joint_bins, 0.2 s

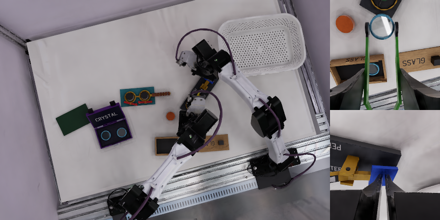R joints 23 131 113 -62 -6 -32, 420 -134 53, 11 14 -98, 82 -58 1, 0. L joints -56 105 87 -55 -12 -34, 228 1 123, 34 -13 -93, -34 -94 1, 49. Camera 219 108 1322, 8 -2 -100, -26 -97 0

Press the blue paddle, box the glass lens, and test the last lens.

128 128 128 128 128 128 0 131 135 134 129 129 130 114
